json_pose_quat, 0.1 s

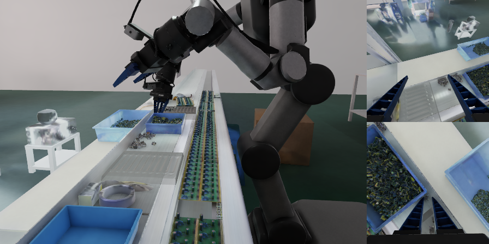R 442 -142 30, 19 27 -95, 82 -58 0, 20. L 439 315 228, 78 -22 -59, -27 -96 0, 101. Camera 203 1094 311, 9 -97 -24, -100 -10 0
{"right": {"position": [0.442, -0.142, 0.030], "rotation": [0.076, -0.876, -0.453, -0.147], "gripper": 0.020}, "left": {"position": [0.439, 0.315, 0.228], "rotation": [0.062, 0.883, -0.122, 0.450], "gripper": 0.101}}

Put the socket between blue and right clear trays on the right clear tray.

{"right": {"position": [0.441, -0.141, 0.022], "rotation": [0.076, -0.876, -0.453, -0.145], "gripper": 0.019}}
